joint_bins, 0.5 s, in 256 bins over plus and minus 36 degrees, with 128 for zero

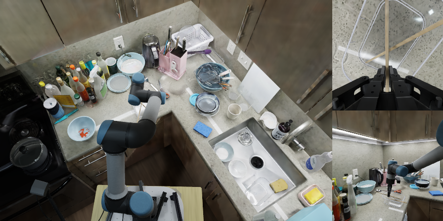R joints -187 -56 85 -124 -82 122, 713 78 73, 9 12 -99, -78 62 0, 6. Camera -182 -126 1450, 51 0 -86, 0 -100 0

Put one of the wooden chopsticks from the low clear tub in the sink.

128 121 119 144 128 127 0
